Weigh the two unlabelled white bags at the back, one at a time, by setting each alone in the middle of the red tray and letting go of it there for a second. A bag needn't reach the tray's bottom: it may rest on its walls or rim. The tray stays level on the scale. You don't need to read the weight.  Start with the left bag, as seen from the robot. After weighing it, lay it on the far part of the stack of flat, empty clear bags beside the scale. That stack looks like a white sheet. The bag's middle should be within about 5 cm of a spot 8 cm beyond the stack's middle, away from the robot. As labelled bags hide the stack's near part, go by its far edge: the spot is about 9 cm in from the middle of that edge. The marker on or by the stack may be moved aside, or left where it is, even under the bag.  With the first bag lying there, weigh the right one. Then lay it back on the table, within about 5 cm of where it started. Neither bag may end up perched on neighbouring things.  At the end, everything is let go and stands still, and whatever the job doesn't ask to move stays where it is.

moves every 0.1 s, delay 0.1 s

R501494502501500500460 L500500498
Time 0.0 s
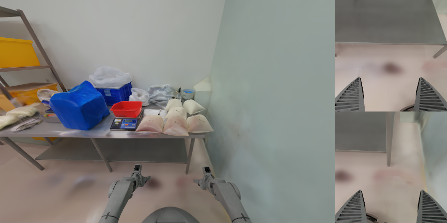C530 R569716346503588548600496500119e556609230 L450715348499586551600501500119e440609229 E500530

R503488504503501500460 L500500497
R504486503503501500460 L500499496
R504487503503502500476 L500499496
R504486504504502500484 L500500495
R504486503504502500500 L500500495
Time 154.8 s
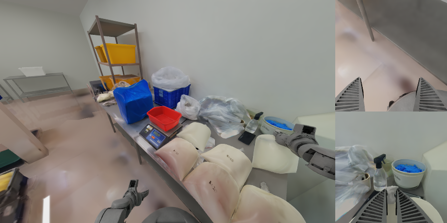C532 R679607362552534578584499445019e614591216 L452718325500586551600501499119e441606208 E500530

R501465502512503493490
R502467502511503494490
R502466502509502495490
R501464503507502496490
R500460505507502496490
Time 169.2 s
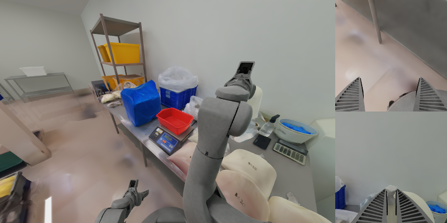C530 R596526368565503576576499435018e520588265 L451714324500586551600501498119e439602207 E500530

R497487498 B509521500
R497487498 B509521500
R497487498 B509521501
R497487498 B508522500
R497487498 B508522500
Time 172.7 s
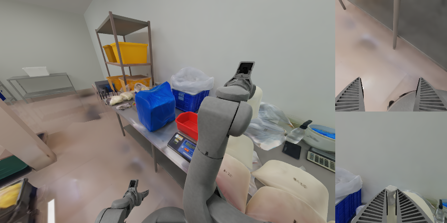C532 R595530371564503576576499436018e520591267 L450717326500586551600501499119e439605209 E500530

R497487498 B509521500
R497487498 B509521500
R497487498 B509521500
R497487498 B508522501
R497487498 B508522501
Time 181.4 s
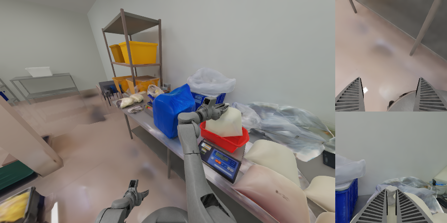C530 R598567388586500551551500414018e524592263 L452714327500586551600501499119e441602210 E500530

R513502489
R515506489
R513506489
R513507489
R515510488e509508493
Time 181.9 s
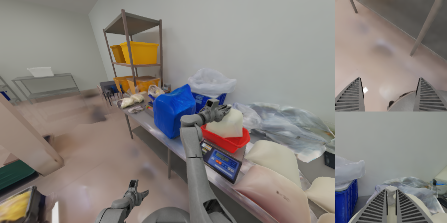C530 R601568386586499551551501414019e526594260 L452713327500586551600501499119e441602210 E500530

R517513488e510509492
R515513489
R512514487497502501490
R510515485497502502490
R505513487497501502490
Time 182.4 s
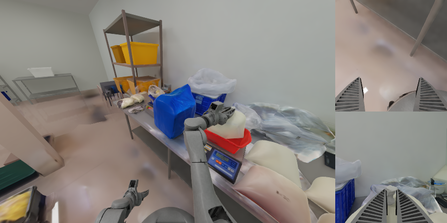C530 R606575384586499551551502414019e529601259 L453718329499586551600501500119e442606211 E500530

R505513488497501501490
R505513489496501501490
R506514489496501501490
R506514489496501501490
R505515489496502501490
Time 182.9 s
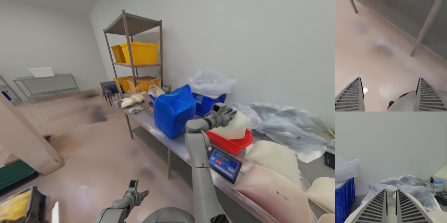C530 R607575381586500552552503414020e529601256 L453718329499586551600501500119e442606211 E500530

R505515490496502501490
R505515491496501501490
R503515493496501501490 B500502494
R503516494496501501490 B500502494
R504516492496501501490
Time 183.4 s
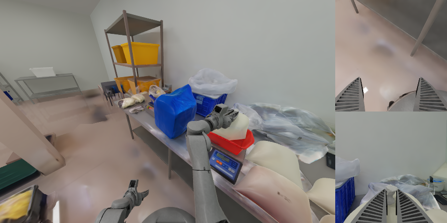C530 R607576379586500551551503414020e529601253 L453718329499586551600501500119e442606212 E500530

R505516491495501501490
R505516492495502501490
R505516493495502501490
R505516493496502501490
R505517492496502501490
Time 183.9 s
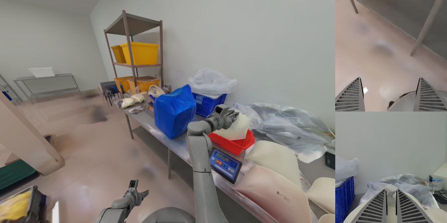C530 R608576378586501552551503414020e529602252 L453718329499586551600501500119e442606212 E500530

R506517492496502501490
R506517492496502501490
R507517492495502501490
R507517492495502501490
R500500500500500500490 B500500500
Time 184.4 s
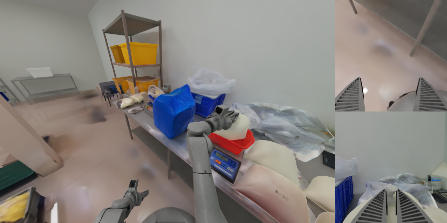C530 R607577377586502552552504415020e529602252 L453718329499586551600501500119e442606212 E500530

R500500500
R499500505
R499499505
R499500504
R499500503
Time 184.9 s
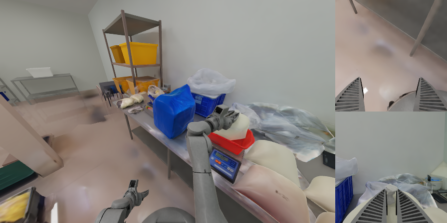C530 R607577377586502551551503414020e529601252 L453718329499586551600501500119e442606212 E500530

R499500503
R499500502500500500540
R499500502500500500540
R500500502500500500540
R500500501500500500522
R500501500500500500513
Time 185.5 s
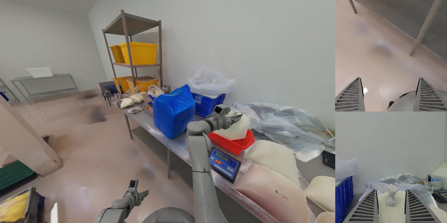C530 R607576378586502552551504414069e528601252 L453718329499586551600501500119e442606211 E500530

R500501500499500500506
hold
hold
hold
R499496500499500499500
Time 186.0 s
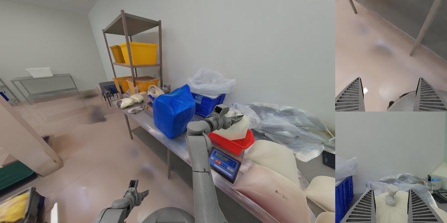C530 R607577378586502552551503414074e528601253 L453718329499586551600501500119e442606211 E500530

R497491499498500497500
R497493500
R499498501
hold
hold
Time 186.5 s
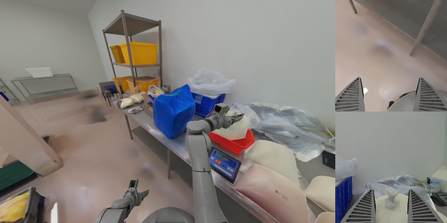C530 R607574377586500551551501414074e528601253 L453718329499586551600501500119e442606211 E500530

hold
hold
hold
hold
hold
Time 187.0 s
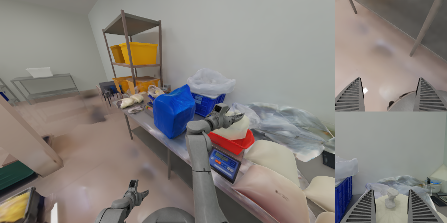C530 R606574377586500551551500414074e529601253 L453718329499586551600501500119e442606211 E500530

hold
hold
hold
hold
hold
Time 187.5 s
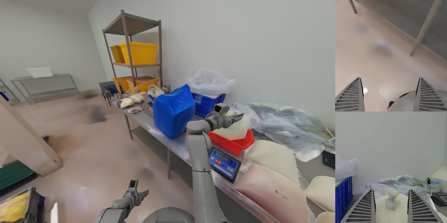C530 R606574377586500551551500414074e529601252 L453718329499586551600501500119e442606211 E500530

hold
hold
R498500502500493500500
R497499504500485501500
R499503502499482501500
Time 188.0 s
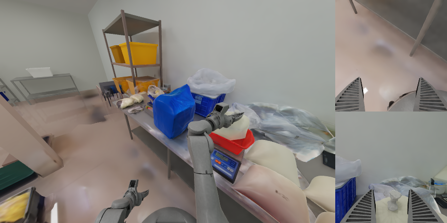C530 R605573379580500560560501420074e532604249 L453718329499586551600501500119e442606211 E500530

R499504501499482500500e534518469
R500504501499482499500e540518471
R501501501499482498500
R501502499499490499500
R500505498499495500482
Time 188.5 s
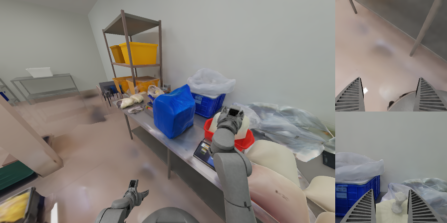C530 R604572380559500580580501441074e546610236 L453718329499586551600501500119e442606212 E500530

R499507500499494500482e516504490
R500507501499493500491e518504489
R497507502499493500500
R497507501500494501500
R497506501500495501500
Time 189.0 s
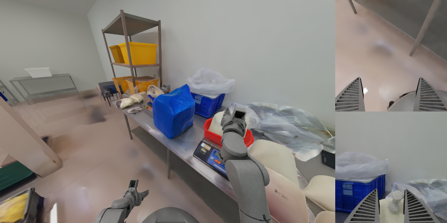C530 R605574380552500586586500448055e551611232 L453718329499586551600501500119e442606211 E500530

R497505502500496500500
R497505502500496500500
R497506502499495501500
R497506502499494501500
R497507501499494501500
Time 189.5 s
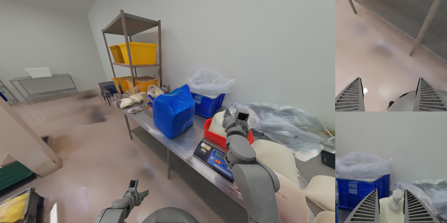C530 R604575380546500589589500454055e554611229 L453718329499586551600501500119e442606211 E500530

R497507501500494501500
R496506502500494501500
R496506502500494500500
R496505501500496500500
R496504501
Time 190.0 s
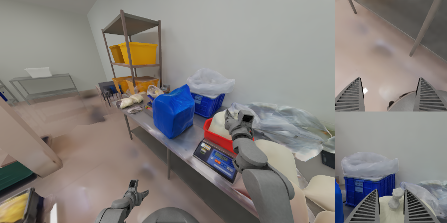C530 R604576380539500592592500461055e557611226 L453718329499586551600501500119e442606211 E500530

R497504501
R497504501
R497504502
R498504502
R498504502
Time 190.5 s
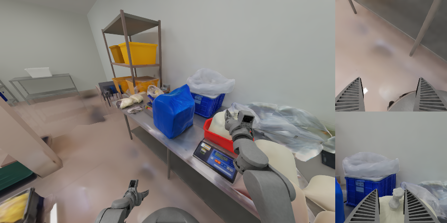C530 R604576380538500592592500462055e557611226 L453718329499586551600501500119e442606211 E500530

R498504501
R498503501
R498503501
R498503502
R498503501
R498503501
R499505502499499501488
R500506502499499501488
R498507503500499501494
R496507504
R497508503
R497507503
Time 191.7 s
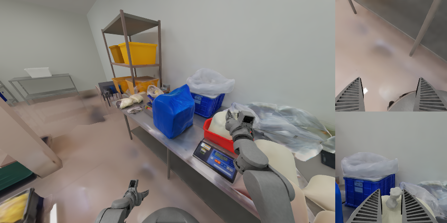C530 R605577380539499592592500461044e557611225 L453718329499586551600501500119e442606211 E500530

R498507503
R498506503
R498505502
R499504502
R499504502
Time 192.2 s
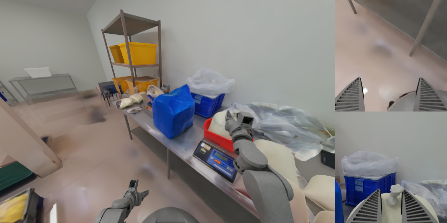C530 R605578381538500592592501462044e557611225 L453718329499586551600501500119e442606211 E500530

R500504502
R501504501
R501504501
R501504501
R501504501
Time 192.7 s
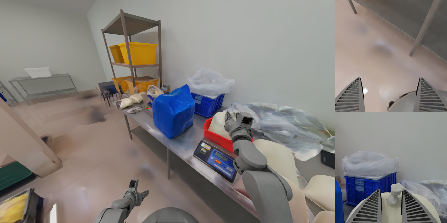C530 R605579381538500593593501462044e558611225 L453718329499586551600501500119e442606211 E500530

R501504500
R501504500
R501503500
R501503500
R501503500
R501503500
R501502500
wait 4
R500501500500500500460
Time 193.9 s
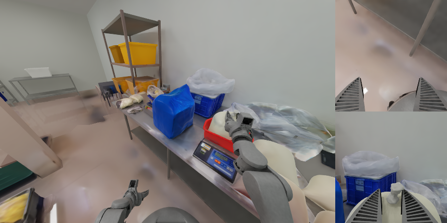C530 R605579382538500593593501462044e558611225 L453718329499586551600501500119e442606211 E500530

R500501500500500500460
R497502502500499500472
R497503502500499500477
R496503502500499500477
R496503502499499500477
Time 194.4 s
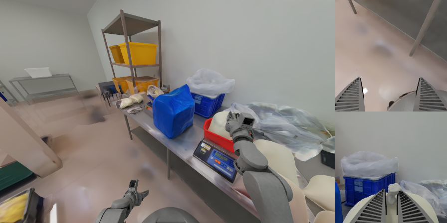C530 R606579381538499592592501462024e558611225 L453718329499586551600501500119e442606212 E500530

R496503502
R496503502
R497503502
R497503502
R496503502
R496503502
R497503502
R497503502
R496503502
R496502502
R497502502
R497503502
R496503502
R496497500
R496491499
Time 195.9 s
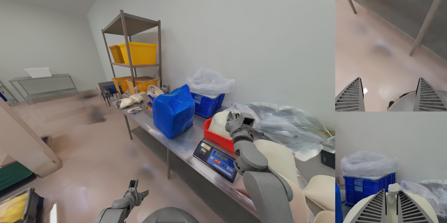C530 R606579381538500592592501462024e558611225 L453718329499586551600501500119e442606212 E500530

R496486498
R496485499
R496480497
R494476494503499500490
R494472492504499499490
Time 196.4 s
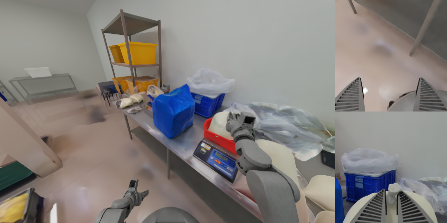C531 R604580373539505592592500461024e555612220 L451719324500586551600501499119e439607207 E500530

R494468491505500499490
R495464491506501499490
R496459491506502499490
R499455491507504498490
R501454492508504498490
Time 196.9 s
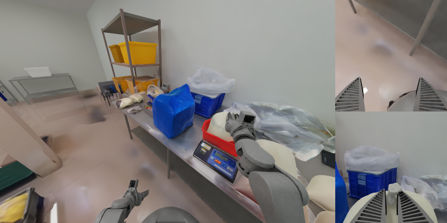C530 R601573374539508592592499461024e555606225 L452714327500586551600501499119e441602210 E500530

R504451494509505498490
R505448495509507498490
R506446496509508498490
R507446496510508498490
R507447495510508498490
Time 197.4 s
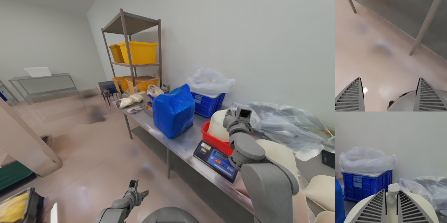C530 R600566374546507588589498454023e552607232 L452714327500586551600501499119e441602210 E500530

R507449495509508498490
R507453496508508499490
R507454495508508499490
R507454495509508499490
R507455495509507499490
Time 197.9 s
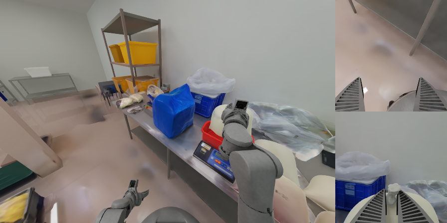C530 R600557375556504583583497444023e549607243 L452714327500586551600501499119e441602210 E500530

R506455495508507499490
R505456494508507499490
R506456494508507499490
R506463494508505499490
R506464493507505499490
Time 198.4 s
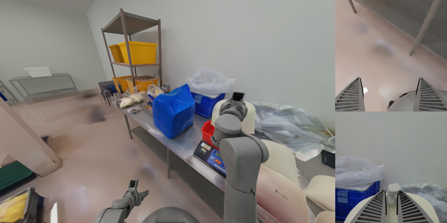C530 R600550376562502579579497438023e545605253 L452714327500586551600501499119e441602210 E500530

R505462493507506499490
R505457493508507499490e485490518
R505458494508507499490e484489517
R504461494508506499490
R502467494507504500490
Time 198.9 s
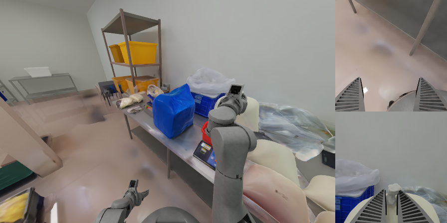C530 R601543376568500573573496432023e540602260 L452714327500586551600501499119e441602210 E500530

R501467492506502500490
R500465489505500501490
R498461489506499501490e492490517
R497459489507499502490e487487515
R498464490506499502490
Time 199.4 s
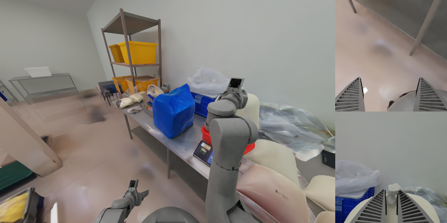C530 R599537375567502574574496433023e536598266 L452714327500586551600501499119e441602210 E500530

R497465491505499502490
R495472492503499502490
R491472494503498502490
R489471496503496501490
R493472494503497501490
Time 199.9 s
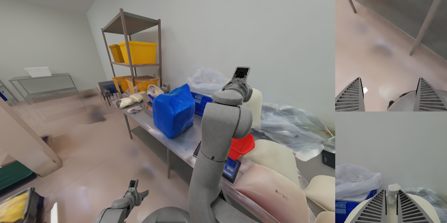C530 R596529374565504576576498435023e524590268 L452714327500586551600501499119e441602210 E500530

R497477494503499500490
R498481495
R499483495
R499483494
R499483494
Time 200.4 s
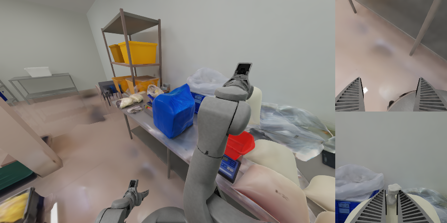C530 R596527374564504577577499436023e522588268 L452714327500586551600501499119e441602210 E500530

R500483494
R500483494
R500483494
R500483494
R500483494
R500483494
R500483494
R500483494
R500483494504500499490 B498496500
R500483494504500499490 B496491500
R500483494504500499490 B494486500
R500483494504501499490 B493482500
R500483494504501499490 B492480500
R500483494503500499490 B492479500
R499483495503500499490 B492479500
R499483495504500499490 B492479500
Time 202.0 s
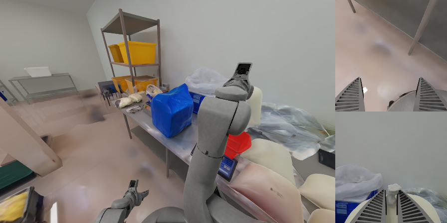C530 R594530374564504577577499436023e520590269 L451716328500586551600501499119e439604211 E500530

R499483495504500499490 B492479500
R499483495504500499490 B491479500
R500483494504500499490 B491478500
R500483494504500499490 B491478500
R500483495504500499490 B492478500
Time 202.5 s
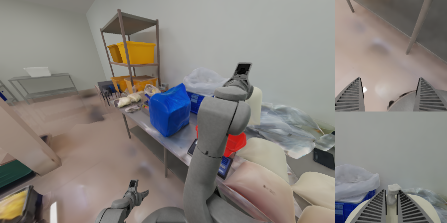C530 R594528373564504577577499436023e520589267 L450715325500586551600501499119e439603209 E500530

R500483494503500499490 B492478500
R500483494503500499490 B492479500
R500483494504500499490 B492479500
R499483495504500499490 B492479500
R499483495504500499490 B492479500
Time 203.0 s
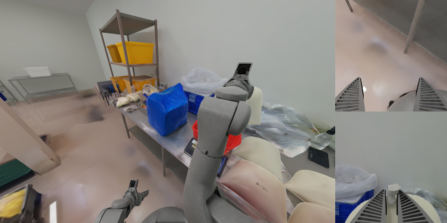C530 R593527369564504577577499436023e518588264 L449714323500586551600501498119e437602207 E500530

R500483494504500499490 B492478500
R500483494504500499490 B491478500
R500483494504500499490 B491478500
R500484494504501499490 B491478500
R500484494504501499490 B492479500
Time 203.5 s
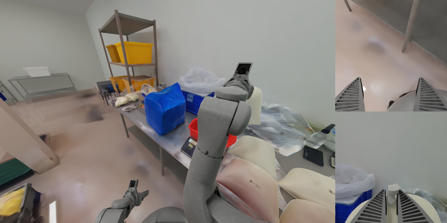C530 R596529370564504577577499436023e521589265 L452715324500586551600501499119e440603207 E500530

R499483495503500499490 B492479500
R499482495504500499490 B492479500
R499482495504500499490 B492479500
R499482495504500499490 B492478500
R499483495504500499490 B492478500
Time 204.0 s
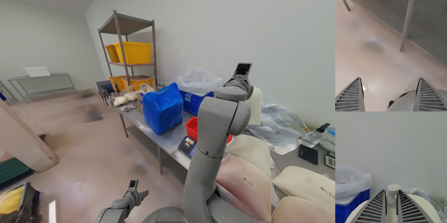C531 R595529371564504577577499436023e521589265 L451715324500586551600501499119e440603207 E500530

R500483494504500499490 B492478500
R500483494504500499490 B491478500
R500483494503500499490 B491479500
R500483494503500499490 B491479500
R500483494504500499490 B492479500
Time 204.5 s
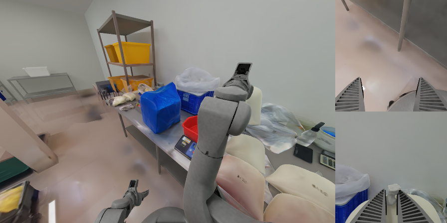C530 R593528367565504576576499435023e517588262 L449714322500586551600501498119e436602205 E500530

R499483495504500499490 B492479499
R499483495504500499490 B492479499
R500483494504500499490 B492478500
R500483494504500499490 B492478500
R500483495504500499490 B492478500
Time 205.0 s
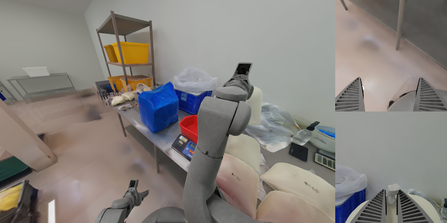C530 R596529371564504577577499436023e521589265 L452715324500586551600501499119e441603207 E500530

R500483495503500499490 B491478500
R500483494503500499490 B491479500
R500483494504501499490 B491479500
R501484494504501499490 B492479500
R499484495504500499490 B492479500
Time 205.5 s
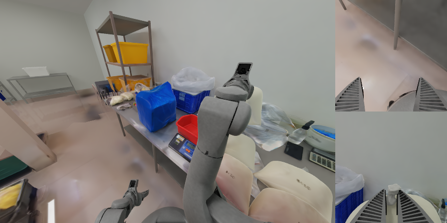C530 R595528369565504576576499435023e519588265 L450714324500586551600501498119e438602207 E500530

R499483495503500499490 B492478500
R500483495503500499490 B492478500
R500483494504500499490 B492478500
R500483494504500499490 B492478500
R500483494504500499490 B492479500
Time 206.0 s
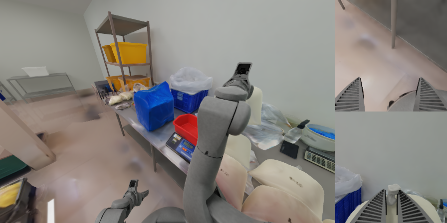C531 R593531369565504576576499435023e517591265 L449718324501586551600501497119e436606208 E500530

R500483494504500499490 B491479500
R500483494504501499490 B491479500
R500484494504500499490 B491479500
R499484495503500499490 B492478500
R499484495503500499490 B492478500
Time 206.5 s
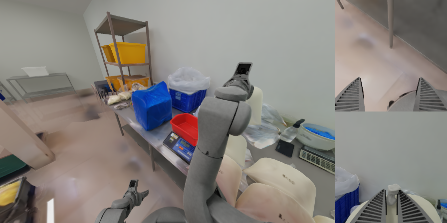C530 R594529370564503577577499436023e520590264 L450716323500586551600501498119e438604207 E500530

R501484494503501499490 B492478500
R500483494504500499490 B492478499
R500483494504500499490 B492479500
R500483494504500499490 B492479500
R500483494504500499490 B492479500
